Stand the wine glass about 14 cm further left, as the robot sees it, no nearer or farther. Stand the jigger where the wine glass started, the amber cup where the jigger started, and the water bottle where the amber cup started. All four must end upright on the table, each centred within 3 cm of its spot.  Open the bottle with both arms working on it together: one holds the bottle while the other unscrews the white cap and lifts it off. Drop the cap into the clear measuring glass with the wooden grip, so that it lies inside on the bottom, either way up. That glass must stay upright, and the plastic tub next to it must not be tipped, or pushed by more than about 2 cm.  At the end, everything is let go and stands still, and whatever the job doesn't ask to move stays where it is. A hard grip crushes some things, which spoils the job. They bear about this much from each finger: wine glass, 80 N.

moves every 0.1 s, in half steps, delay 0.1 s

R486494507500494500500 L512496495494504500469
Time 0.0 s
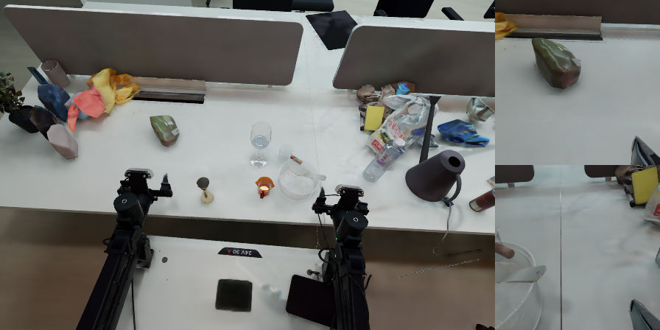C557 R580695351508524597599505490088 L420689362500523597600502500088

R473488513500490500500 L523494489490508501469
R445470529502480498500 L543486478480514501481
R426452540506472498500 L556482469472518502500
R409444553508468498500 L568480462466520504500
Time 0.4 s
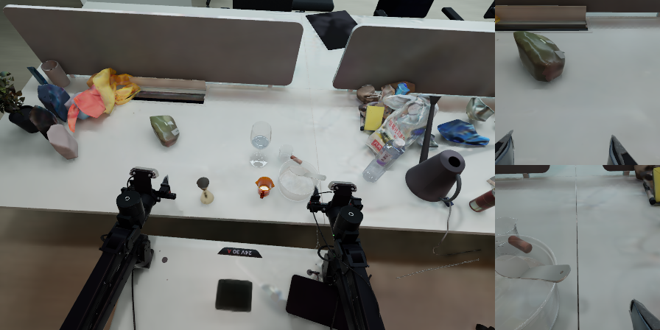C557 R572694354499528596600504500088 L427687360508532595600503490058

R399446560508466500500 L572482458462522508500
R393452566508468500500 L578488456460522510500
R394458570508470500500 L582494454462522510500
R394466572506472500500 L574514456472516507500
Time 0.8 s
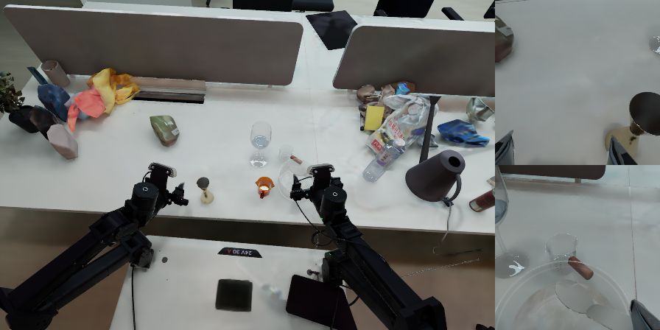C557 R553689366478529593597503522088 L444683352523554581595504470058

R396470574506472502500 L564526463484512505500
R399476567506474502500 L549544473498504500500
R405480563504476500500 L541552480508500496500
R426484546504482500500 L527544489510496493500
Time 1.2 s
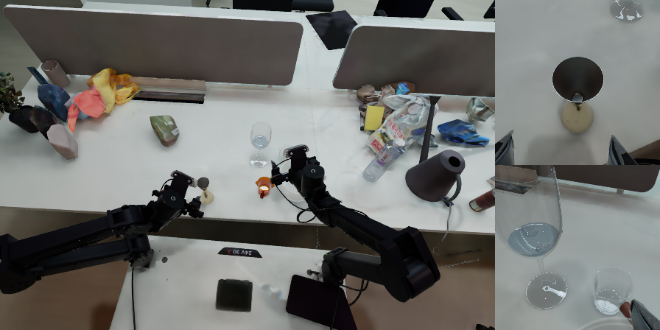C557 R532687381462530588592501539088 L457691344530561573591504459058

R448486531504486502500 L520528497510496491500
R473490515502490502500 L510508503508494492500
R486488507502494502500 L502498504504496496500
R492490500 L498494506
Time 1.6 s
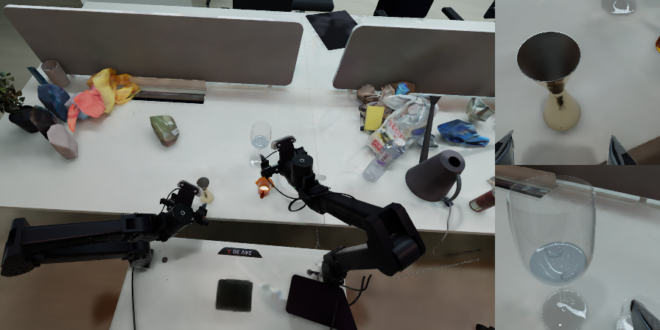C557 R526686385458530585590501544088 L460695343531558575591503460058

R494494500 L498496504
R496494500 L498496504
R496494500 L498496502
R496496500 L498496502
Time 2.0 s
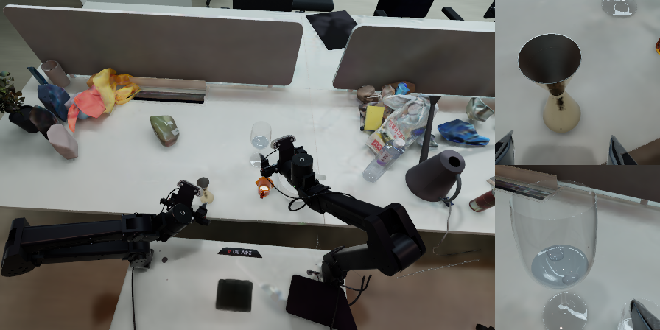C557 R526685385457530585590501544088 L460695343531558575592502460058

R498496500
hold
hold
hold
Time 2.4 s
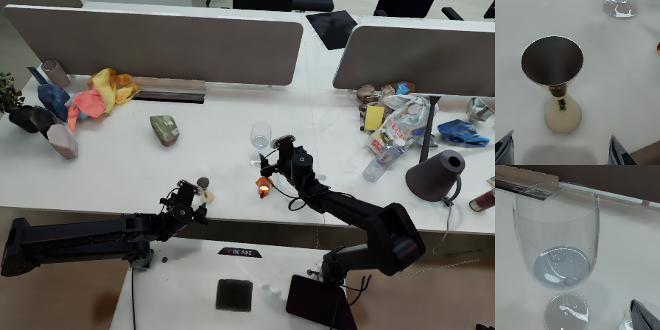C557 R525685385457529585589501545088 L460695343531557576592503461058

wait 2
R493502510 L501506510
R483506521 L499510520
R470516546 L508524536
R459518566 L516536545
R463518566 L525536547500506500500
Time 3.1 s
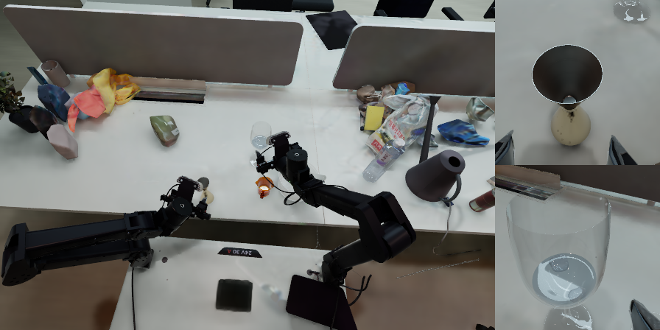C557 R521687391456530585589501546088 L459698349528558577593503464058

R471514558 L530528542502508498500
R482510541 L528518533502506496500
R488508529 L521512521502506496500
R495502516502502502472 L513506509502506496460
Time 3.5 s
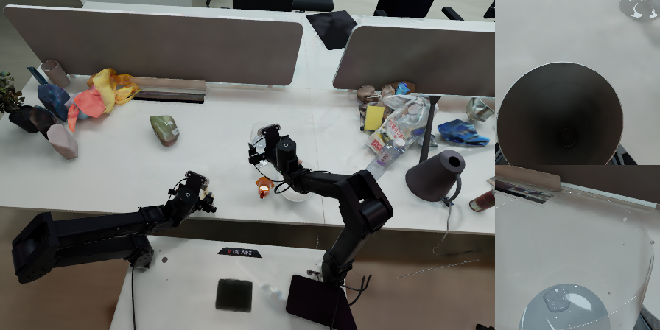C557 R516691401456530585589501546088 L462704356528559576593503463058

R500500508502502502472 L508502502500504498460
R502500504502502500484 L506502498500504500461
R500498502502502500485 L504502498500504500480
R500500502502502500485 L504502498500504500487
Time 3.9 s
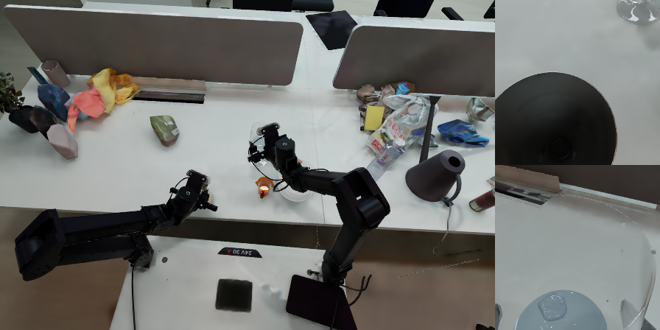C557 R515691402456530585589501546075 L463704357529558576593503463020

L504502498500504498487
L504502498500502498487
R502492502 L502494498
R502484500 L500486498
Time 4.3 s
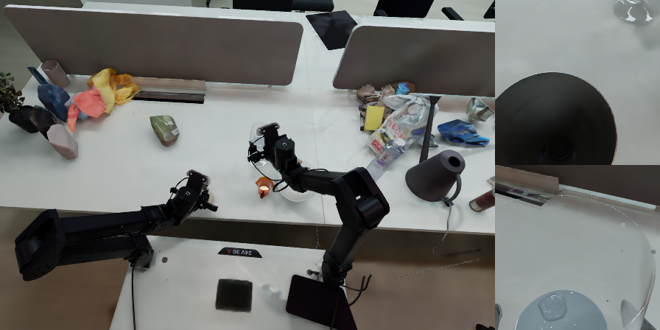C557 R515691402456529585589501545075 L464704357530558576592503462020

R502472500 L500474500
R500456500 L502462502
R498452502 L502466500
R498454504506500504490 L500474500
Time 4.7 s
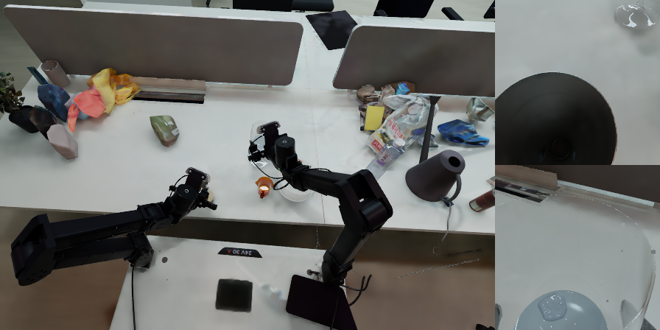C557 R516688402457532585589501545075 L464699357531558576592502461020

R498468502 L498486500
R498476502 L500492500
R498478502 L500494502
R496476504506500504490 L500494502
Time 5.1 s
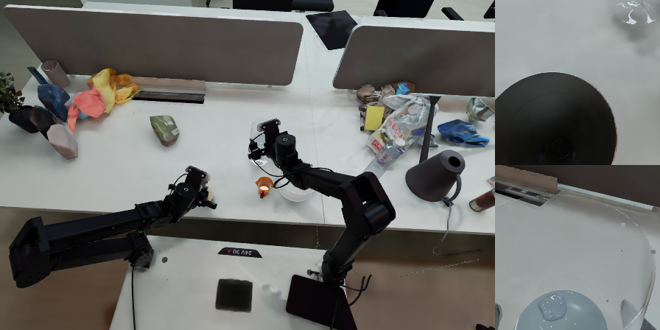C557 R516687402457532585589501545075 L464698357530558575592503461020

R496476504506500504490 L500494502
R496476504506500504490 L500494502
R498480502 L500494502
R500486502 L500496502
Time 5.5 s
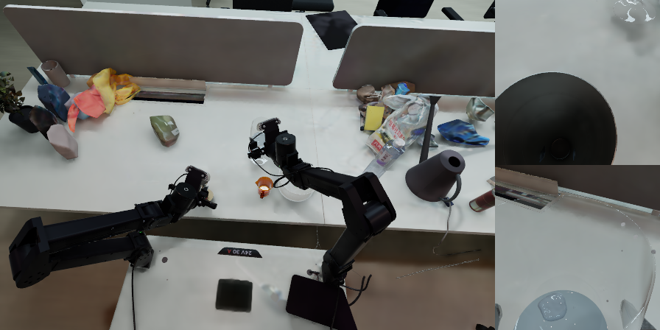C557 R516685402457531585589501545075 L464697357531558575592503461020

R500490502
R500494502
hold
hold
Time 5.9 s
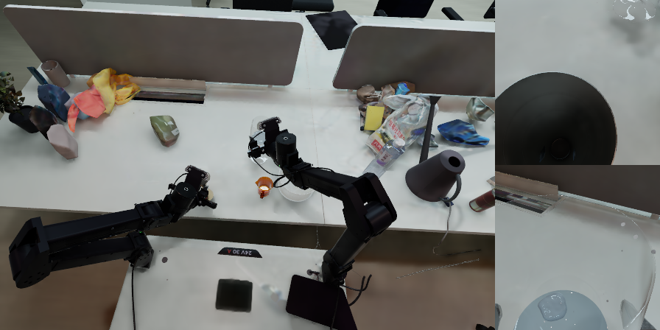C557 R516684402457530585589501545075 L464697357530558576592503461020

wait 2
R486500501
R472500502500496500490
R444504501500494500490
R428512502498494498490
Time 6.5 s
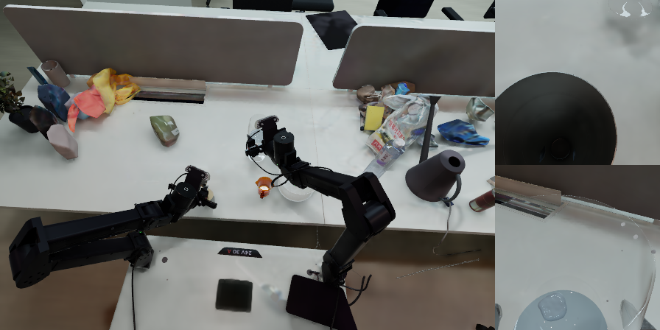C557 R511682403456528585589500546075 L464697357530558576592503461020

R414512501496492498490
R412512503496494498490
R412518501496494498490
R412524501496494498490
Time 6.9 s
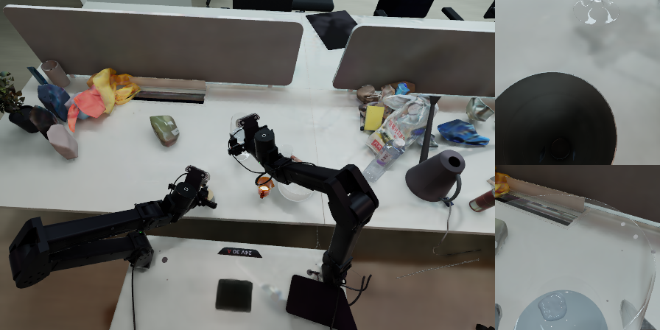C557 R493682404451527583586500551075 L464697357530558576592503461020

R424530500496494498490
R436534501496496498490
R466542502
R488542501
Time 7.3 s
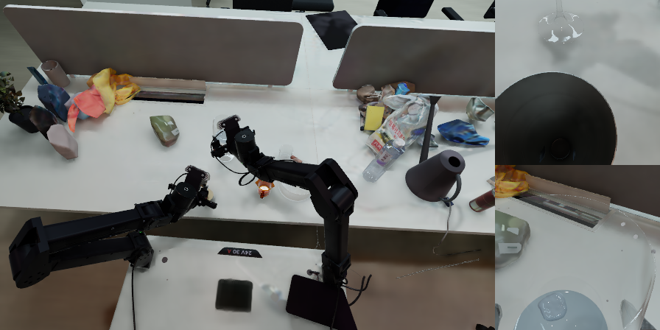C557 R480687404447528580583501555075 L464697357530558576592503461020

R500534502
R502528500
R502522498
R502516498
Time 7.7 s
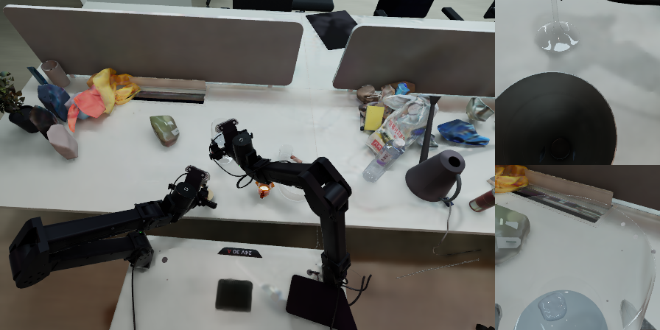C557 R480690404448528581584501554075 L464697357530558576592503461020

R502514498498502498514
R502514498498502498513
R502516498496500498510
R502526496494500494500
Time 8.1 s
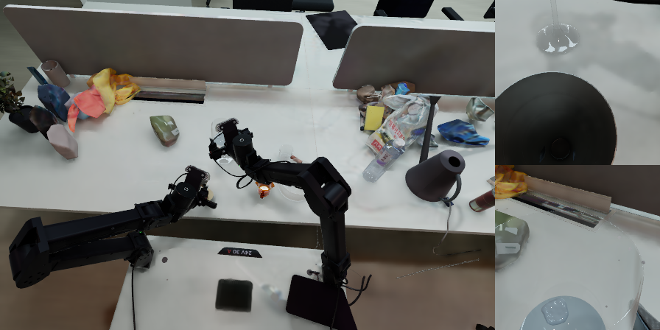C557 R480688405448525582584501554086 L464697357530558576592503461020

R502526494494500494500
R502522496494500494500
R502516496
R502510498
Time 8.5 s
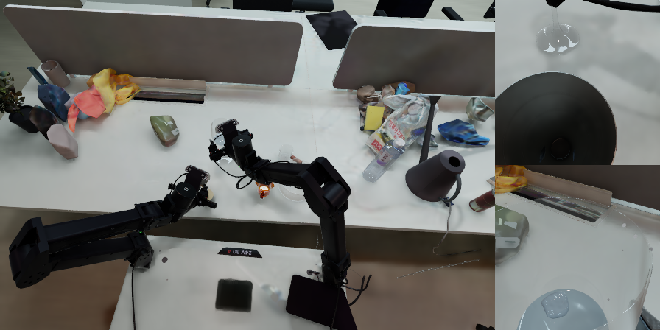C557 R480691404448529581584501554087 L464697357530558576592503461020

hold
R509498485
R518492471
R530476458
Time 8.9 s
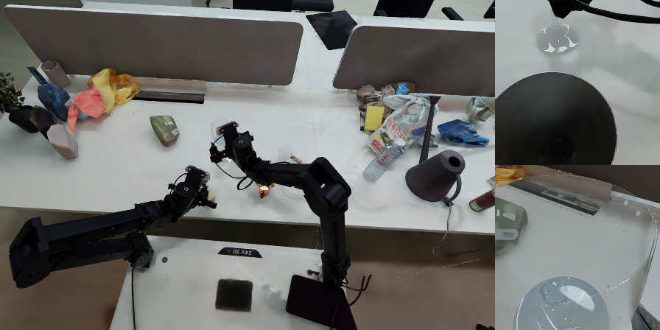C557 R482693401449531580584500554087 L464697357530558576592503461020

R539464452
R570466454502510502500
R594470459502518502500
R618474468502528502500 L513500509
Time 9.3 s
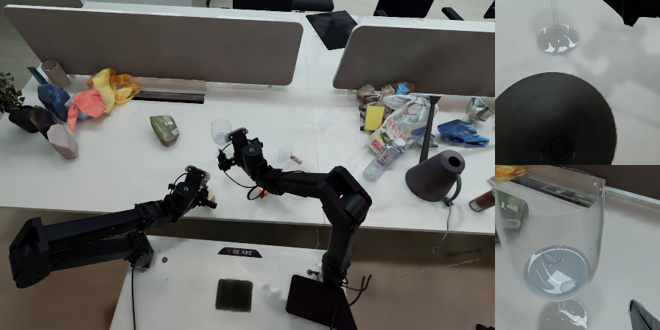C557 R494688391452531582586500550087 L464697357530558576592503461020

R631480473500532502500 L525500521502496500490
R637482477498532500500 L552498539504492498490
R637486477498532500500 L569496554506488496490
R637490477496534498500 L584492568508486494490
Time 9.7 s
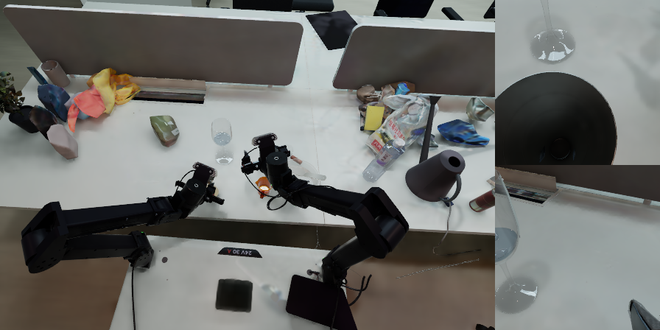C557 R516685386467531589594501534087 L470698362527558577593504464020

R639494477496534498500 L588492573510484493490
R639494479496532498500 L586494575508484496490
R639496479496532498500 L582496576504484498490
R635496479494532500500 L580496580500484500490
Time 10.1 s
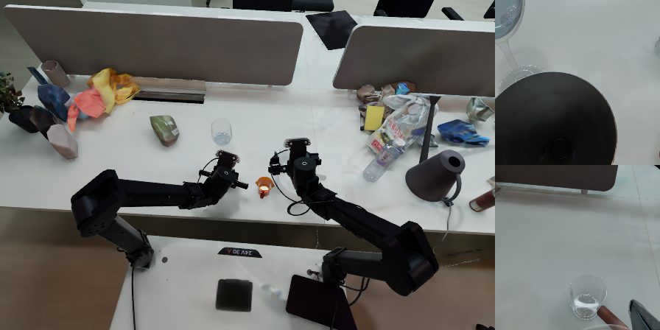C557 R544682381488532594599500512087 L488697376521554582596503473019

R633498479494532500500 L576500580496486502490
R633500477494532500500 L568508578492486504490
R633500477494530500500 L566512579490486505490
R631498477494530500500 L551520563492488504490
